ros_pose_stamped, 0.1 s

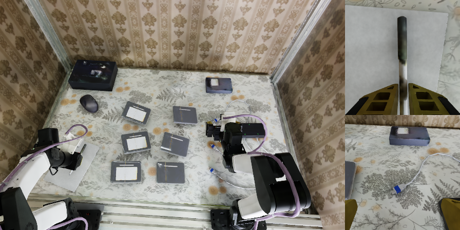R 375 -278 83, 89 -2 -45, -1 -100 3, 93. L 223 339 39, 31 -7 -95, -23 -97 -1, 8. Camera -83 -50 884, 53 -1 -85, 0 -100 1
right_pose: {position: {x: 0.3755, y: -0.2785, z: 0.0834}, orientation: {x: 0.851, y: 0.006, z: 0.525, w: 0.014}}
right_gripper: {position: 0.0930}
left_pose: {position: {x: 0.2234, y: 0.3387, z: 0.0390}, orientation: {x: 0.980, y: -0.117, z: 0.159, w: 0.015}}
left_gripper: {position: 0.0084}

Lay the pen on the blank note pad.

right_pose: {position: {x: 0.3755, y: -0.2785, z: 0.0835}, orientation: {x: 0.851, y: 0.005, z: 0.525, w: 0.014}}
left_pose: {position: {x: 0.2310, y: 0.3381, z: 0.0360}, orientation: {x: 0.971, y: -0.133, z: 0.197, w: 0.028}}
left_gripper: {position: 0.0000}
